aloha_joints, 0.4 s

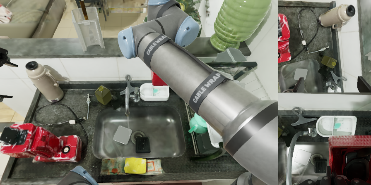R joints -62 -104 -88 -78 90 27, 580 -111 359, 0 0 -100, 2 -100 0, 4. L joints -45 -53 -111 -87 71 -42, 367 323 536, 46 -1 -89, 88 -11 45, 87. Camera 83 -30 901, 55 -2 -84, -3 -100 1
[-0.791, -0.918, -1.939, -1.514, 1.235, -0.741, 0.99, -1.084, -1.817, -1.530, -1.368, 1.575, 0.469, 0.04]

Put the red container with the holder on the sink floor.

[-0.791, -0.918, -1.939, -1.514, 1.235, -0.741, 1.00, -0.996, -1.549, -2.017, -1.145, 1.581, 0.562, 0.00]
